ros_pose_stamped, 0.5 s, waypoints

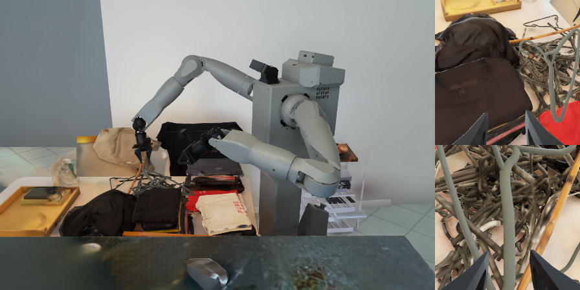R 654 -322 166, 0 57 -82, 100 8 6, 39. L 576 145 340, 55 -58 -60, -68 -73 9, 34. Base. Head -6 64. Camera 979 1619 963, -34 -88 -34, -93 36 0
right_pose: {position: {x: 0.6536, y: -0.3222, z: 0.1656}, orientation: {x: -0.640, y: -0.708, z: -0.220, w: 0.200}}
right_gripper: {position: 0.0394}
left_pose: {position: {x: 0.5763, y: 0.1447, z: 0.3400}, orientation: {x: 0.841, y: -0.308, z: 0.399, w: 0.198}}
left_gripper: {position: 0.0344}
base: {forward: 0.0000, left: 0.0000, turn_left: 0.000}
head: {pan: -0.103, tilt: 1.109}

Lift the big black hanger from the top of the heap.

right_pose: {position: {x: 0.6553, y: -0.3077, z: 0.1457}, orientation: {x: -0.637, y: -0.713, z: -0.216, w: 0.197}}
right_gripper: {position: 0.0392}
left_pose: {position: {x: 0.5764, y: 0.1424, z: 0.3421}, orientation: {x: 0.840, y: -0.309, z: 0.400, w: 0.199}}
left_gripper: {position: 0.0340}
